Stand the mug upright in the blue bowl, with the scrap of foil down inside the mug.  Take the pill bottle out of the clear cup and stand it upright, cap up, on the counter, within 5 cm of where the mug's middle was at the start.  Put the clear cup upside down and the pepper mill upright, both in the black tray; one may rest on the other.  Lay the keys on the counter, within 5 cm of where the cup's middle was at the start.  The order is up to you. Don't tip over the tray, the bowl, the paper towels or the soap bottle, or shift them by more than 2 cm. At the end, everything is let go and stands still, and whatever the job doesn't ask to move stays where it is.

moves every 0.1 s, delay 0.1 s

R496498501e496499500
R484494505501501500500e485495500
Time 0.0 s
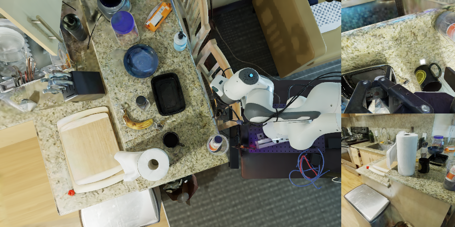C583 R556835296476595480509481402086e689767285

R466488511502503501500e468490499
R443482518503505502500e447485499
R421479522504506502500e425482498
R402481524504507502500e406484497
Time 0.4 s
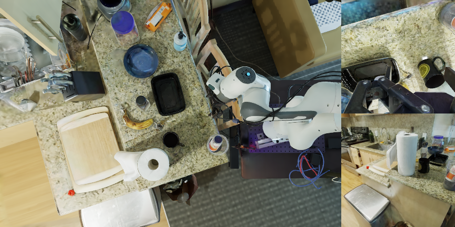C583 R551833298474595482507483402086e686766285

R388486524505508501500e390489495
R378493523506507501500e380498494
R373501519507507502500e377509492
R374509514507505502500e379520491
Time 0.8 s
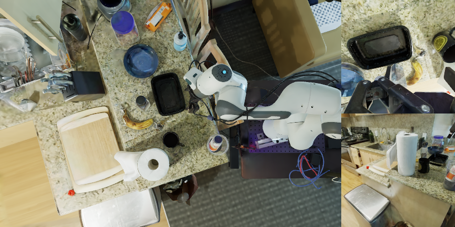C583 R521828305469595490501489401086e658763284

R380516508507504503500e387530492
R391519505506503503500e399536492
R406519502506503503500e414538492
R424515499505502503500e432535493
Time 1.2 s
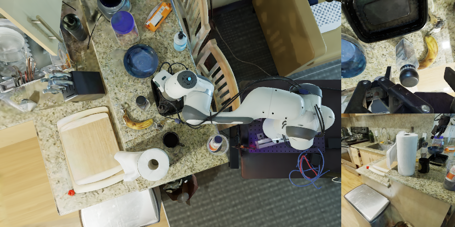C583 R490834307467594497498496400086e629768282

R445508500503502503500e452528495
R465500501502501503500e471518497
R479494503
R488492503
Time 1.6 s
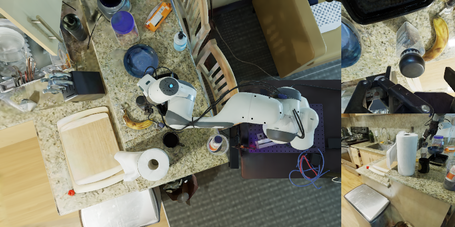C583 R475839307466594501498500400086e615775281

R492492502
R494494501
R494495500
R495497500
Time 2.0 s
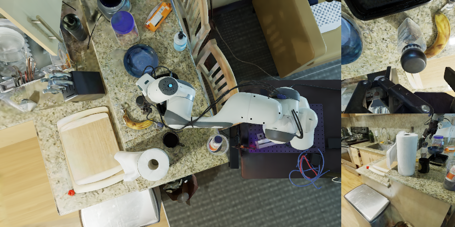C583 R474837307465594502498501400086e615776281

R497499500
hold
hold
hold
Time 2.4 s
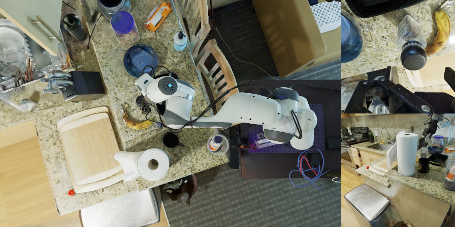C583 R473837307464593502497501400086e614777281

hold
hold
R499513500499498496489
R497525501499496492489
R496531502500496492491
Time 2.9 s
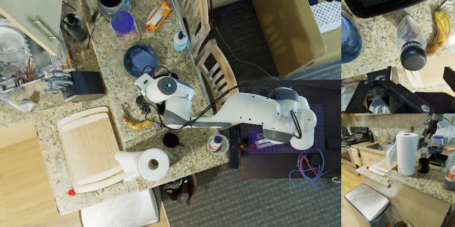C583 R473838307466594501497500400080e613777281

R494532504500496495500
R494526504500496497500
R496520503500496499500
R497512503500497500500
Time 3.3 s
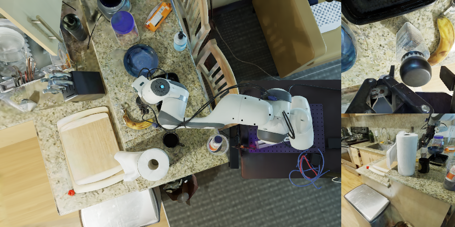C583 R472848307471596500498500400075e608781281

R497508503500497501500
R496506503500497502500
R496505503500497502500
R497504503500497502500
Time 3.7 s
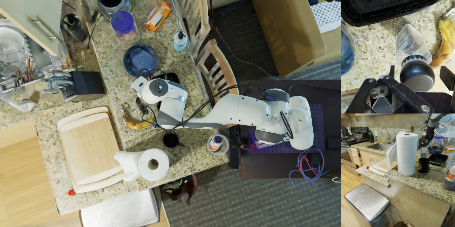C583 R471851307472596500498500400075e607782281

R498503503500497502500
R498502503500497502460
R499501503500497501460
R499501503500497501460
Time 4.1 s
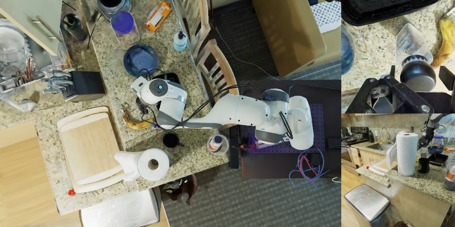C583 R471851307472596500499500400068e607782281

R499501502500498501460
R499501500500499501460
R500501499500499501460
R501501499500500500460
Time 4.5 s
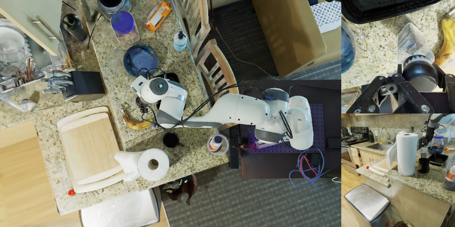C583 R470851308471596500501500400053e607782281

R501501499500500500460
R502501499
R502501499
R502501499
R502501499
R502491500
R502481500
R502461500
R502442500
R503446500
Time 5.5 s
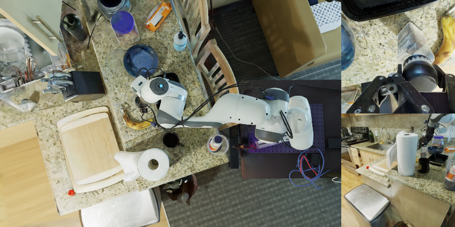C583 R470848308470595500501500400053e607782281

R504459501
R504477502
R503488502
R503491502
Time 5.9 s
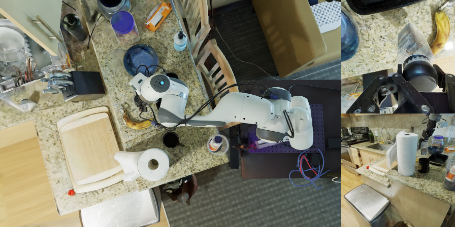C583 R470839307469595499502499400053e608781282

R502491502
R501491503
R500493503
R499497503
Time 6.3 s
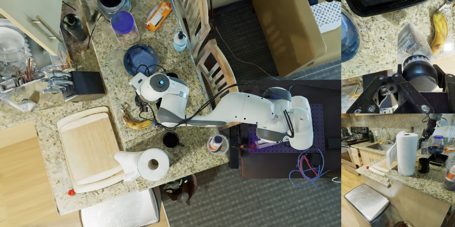C583 R471837307470596498502499400053e608781282

R498500503
R498502502
R498502501
hold
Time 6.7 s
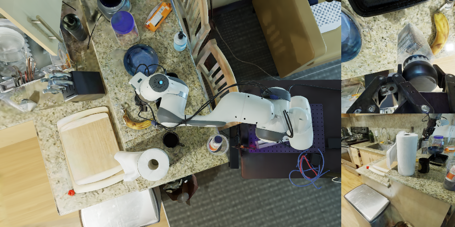C583 R471836308471596499501500400053e608781282

hold
hold
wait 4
R512498510501506501490
R523496521502512502490
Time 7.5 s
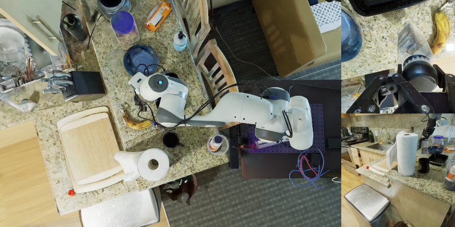C583 R470836308471596500500500400053e607782282

R525495521502512502490
R531495522502513503490
R536495523501514503490
R540497526500515504490
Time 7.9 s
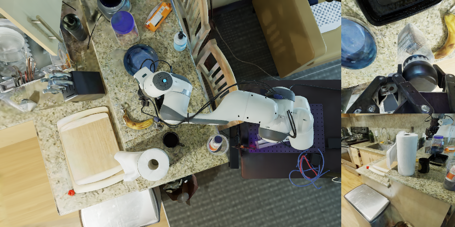C583 R476835316472596507487504401053e611778282

R543501527499516504490
R544505528499517503490
R543507525499516503490
R541513523498518503490
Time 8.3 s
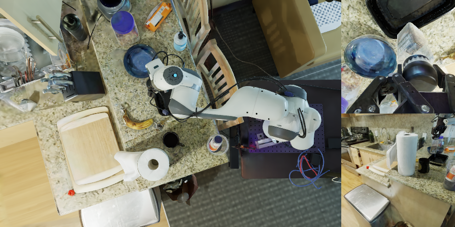C583 R486834327473595514469505405053e619773283

R539518521497519503490
R531517513497515503490
R524522507497515502490
R518525503496516502490
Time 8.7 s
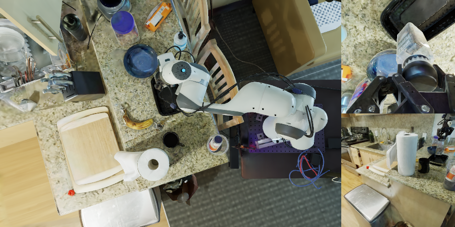C583 R496838335476596517451503413053e625770284

R511526499497512502490
R507526497498506502490
R504522496499502503490
R502519496
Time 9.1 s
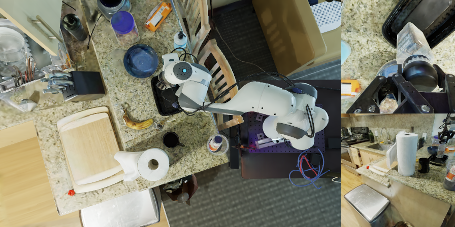C583 R499844336479596517441501419053e626770284

R501516496
R500513496
R500511497
R500510497
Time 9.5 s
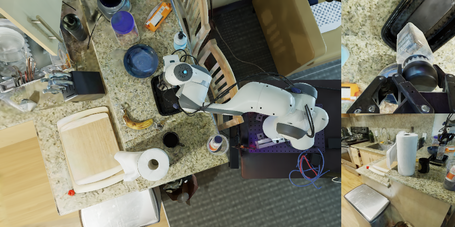C583 R500848336478596517441501419053e626770284

R499508497
R499506497
R499505497500499502519
R499505497500499502519
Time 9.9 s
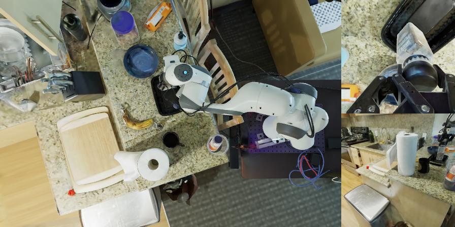C583 R500849336478596517441501419053e626770284

R499505497500499502519
R500505497500499502513
R502505497500500501505
R503504498
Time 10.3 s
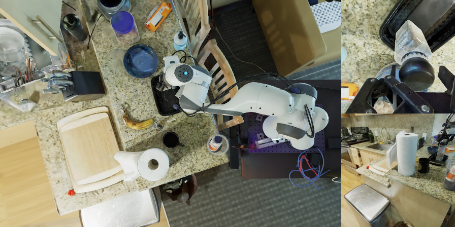C583 R499850336477596518441501419071e626770284

R503501498
R503499499
R502498499
R502498500
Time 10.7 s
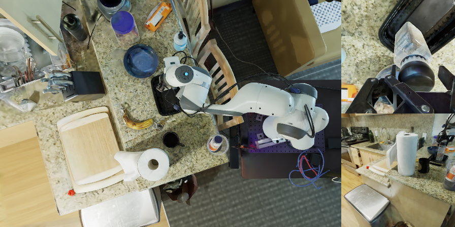C583 R499851335476596518441500419071e626769283

hold
hold
R501489499
R502478498
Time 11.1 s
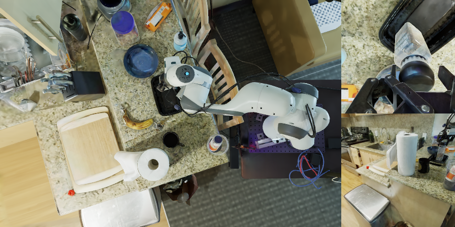C583 R500850335476596517441500419071e627769284

R502457496
R502440494
R494429491
R487425489
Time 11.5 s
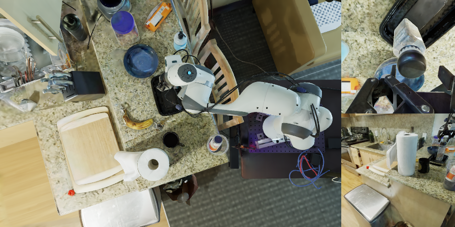C583 R500839334474595517441499419071e630768284

R487448492
R489473495500500497500
R491494498500500496500
R492504500500500496500
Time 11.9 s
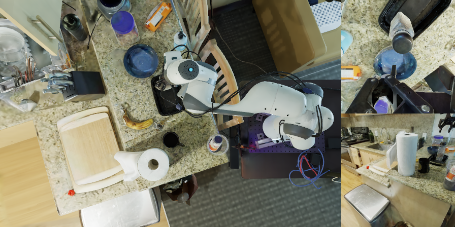C583 R498822331473595517442498419071e631768283

R492505501500500496500
R493504501500500497500
R493500501
R494498501
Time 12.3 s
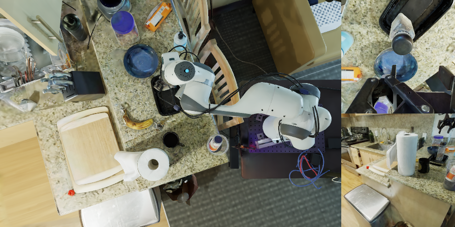C583 R498824331476595518441500419071e628768283

R497496500
R499496499
R500497499
R501499498
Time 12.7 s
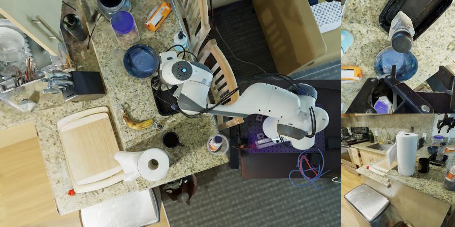C583 R496823332477596518441501420071e626770283

R501501498
R501501498
R502501499
R502501500
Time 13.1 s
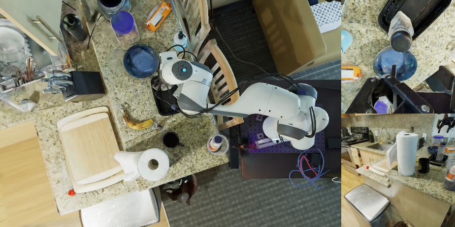C583 R496823332476596518441500419071e626770283

R502501500
hold
R502501499
R502501499
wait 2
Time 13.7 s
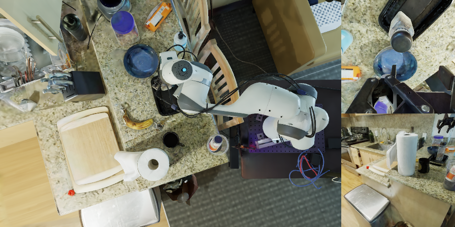C583 R496823332477596518441501419071e626770283

hold
hold
hold
hold
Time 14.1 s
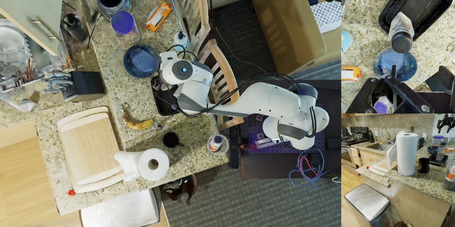C583 R496823332477596517441500419071e626769283

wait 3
R498500500
R493501499500501501500e494503499
R478505495501505502500e482509497
R457512488502509503500e464519494
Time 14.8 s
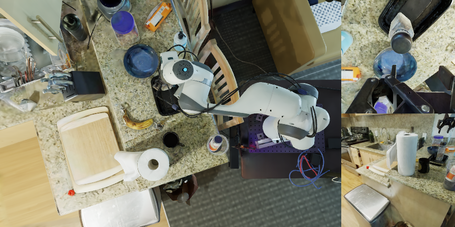C583 R497823331476596517441500419071e626770283

R433524480503515505500e444533492
R412539472503519506500e425549490
R400555467502521507500e413565491
R396569465500523508500e409579493
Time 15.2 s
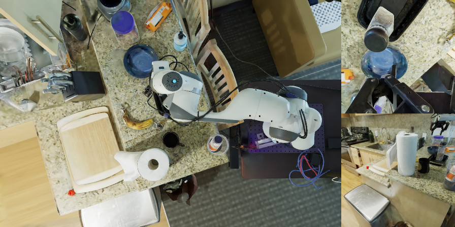C583 R482829323474594520433497426071e616776281

R401577464498523508500e414590496
R411580465496523509500e423594499
R425575468495521509500e436592502
R440562474495517508500e451582504
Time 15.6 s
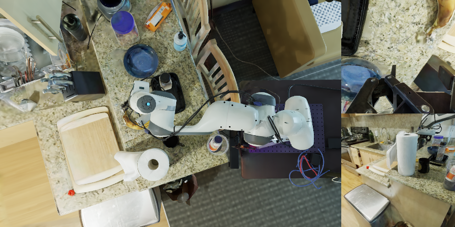C583 R460849311473594522421491440071e597792279

R457542483496513507500e466564505
R471520493498508505500e478545505
R482505499499505504500
R488498500500504503500
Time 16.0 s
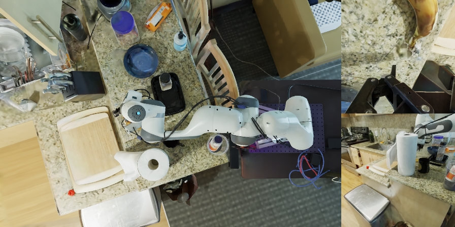C583 R447867304471593522414484451071e587809279

R492498499500503502500
R494501497
R495504497
R496504497
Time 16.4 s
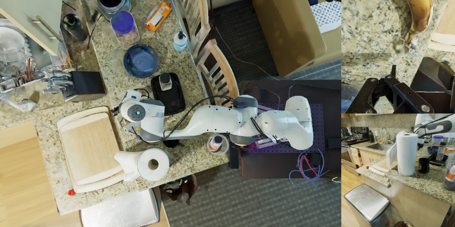C583 R445865305469592522414482453071e586811280

R497501498
R499498499
R500496501
R501497501
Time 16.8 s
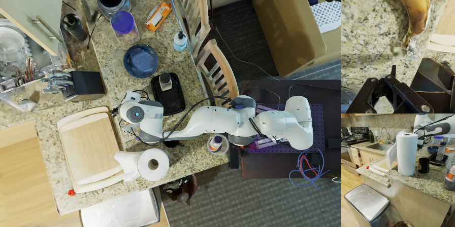C583 R444867304469592523413482454071e585813280

R502498502
hold
hold
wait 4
R499514502500499499461
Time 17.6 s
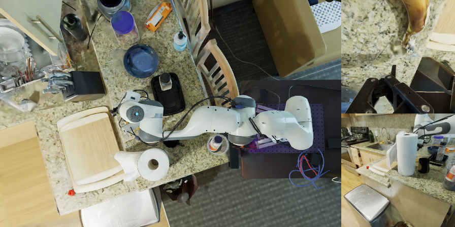C583 R444866304469592523413482454071e585814280

R496526504499498498461
R494533505499498498463
R491535505499498499473
R489529503499498501482
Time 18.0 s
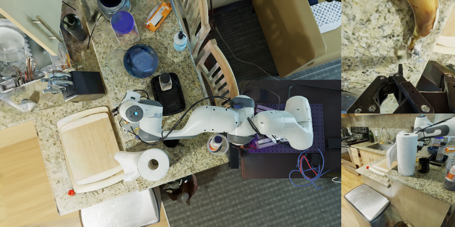C583 R445873306471593523412484455046e584816280

R488522501499498502491
R488514499499497503500
R487510498499497503500
R488507498499498504500
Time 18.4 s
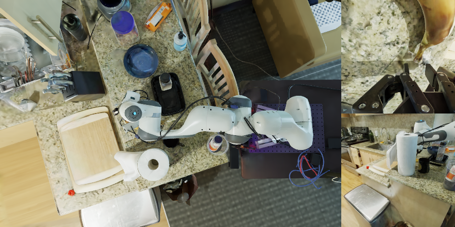C583 R445880307473594523412486455032e582821281

R489509499499498503500
R490510499499498503500
R490511499499498502500
R491511499498498502500
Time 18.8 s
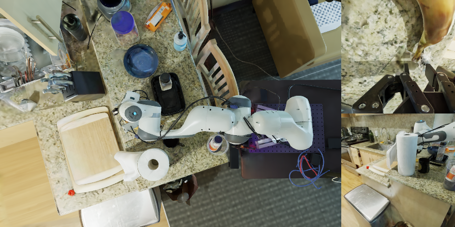C583 R444881307472593523412485454032e582822281

R491511499498498502500e497513503
R493511498498498502467
R494511498499498501467
R495511498499498501469
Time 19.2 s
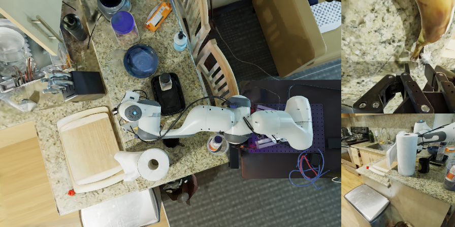C583 R443880307471593523412484454026e582823282

R496512500499498500478
R498512501500498500487
R500512503e499505502
R500511502
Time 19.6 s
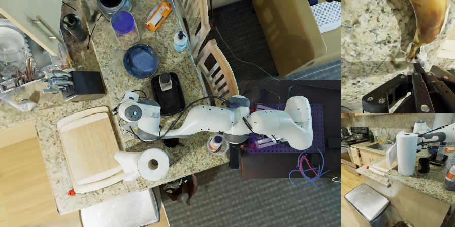C583 R441880306470593522413482454000e581824282

R500511502
R500511502
R500511502
R500511502
R500511502
R500511502
R500500502
R500488502
R507466501
R513445499e511464497
R525427497
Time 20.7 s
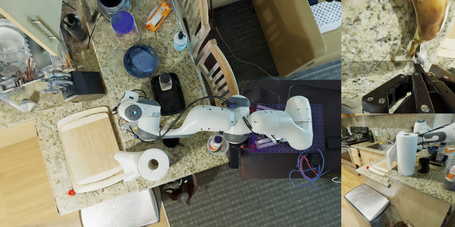C583 R441878307469593522413482453000e582823282

R536416495
R536436495500500497500
R532460496500500496500
R525483498501500496500
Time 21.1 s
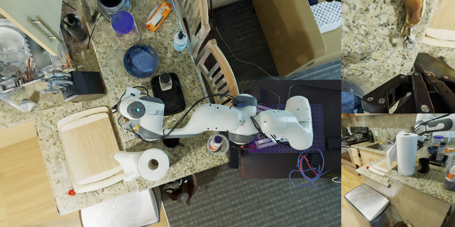C583 R445858306467592521414479453000e586811281

R518496500502500496500
R514498501502500497500
R511495502
R509492501
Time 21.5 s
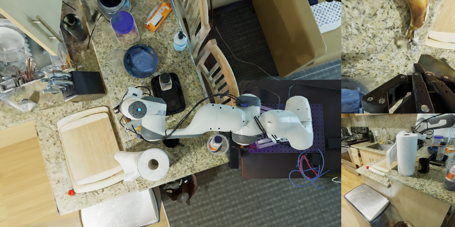C583 R448857305469593520414482453000e588806280

R507494501
R505499501
R503503501
R501505501
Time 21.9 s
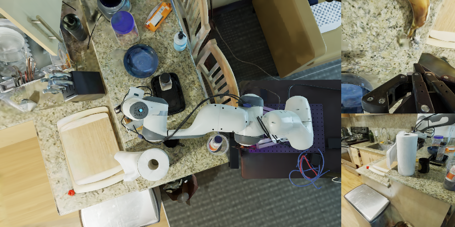C583 R450855305470593521414483453000e590803279

R499504501
R497501500
R497499500
R496499500
